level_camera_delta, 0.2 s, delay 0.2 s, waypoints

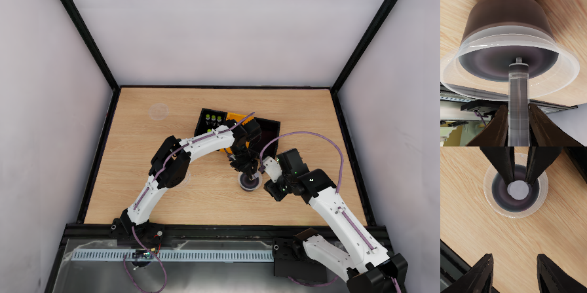R 180 810 301, -27 91 30, 73 -1 68, 36. L 129 882 368, 42 80 -43, 77 -6 64, 15. Camera 968, 0 87 49, 100 0 0

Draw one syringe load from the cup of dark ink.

R500500501501500500501 L498515493493498502485
